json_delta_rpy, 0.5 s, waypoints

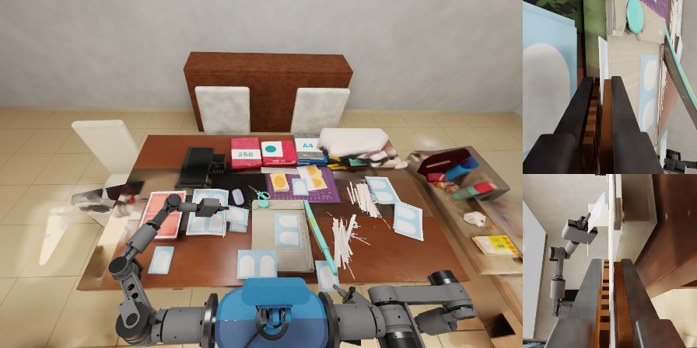R 154 -330 53, 67 75 -2, -1 -2 -100, 2. L 536 199 119, 23 -85 -48, 1 -49 87, 1. Camera -64 48 1156, 63 -3 -78, -2 -100 3

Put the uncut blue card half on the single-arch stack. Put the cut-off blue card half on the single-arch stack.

{"right": {"grip": 0.00}, "left": {"position": {"x": 3.9, "y": 8.5, "z": 2.1}, "rotation": {"roll": -1.3, "pitch": 0.7, "yaw": -3.8}, "grip": 0.01}}
